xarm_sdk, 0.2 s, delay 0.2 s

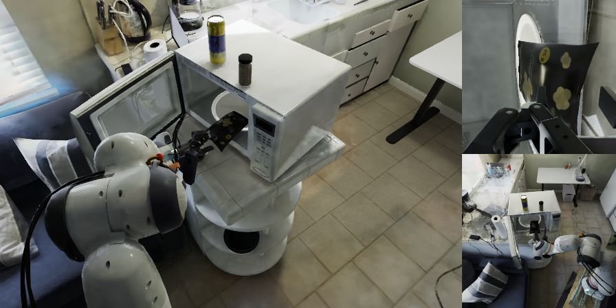R 710 -83 62, 61 -75 -26, -16 20 -97, 53. Camera -57 -133 864, 66 -2 -75, -3 -100 -1
arm.set_servo_cartesian([709.7, -82.8, 62.0, -105.1, 0.0, -140.8])
arm.set_gripper_position(516)

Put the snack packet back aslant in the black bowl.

arm.set_servo_cartesian([750.2, -115.9, 52.8, -105.5, -0.6, -140.5])
arm.set_gripper_position(510)
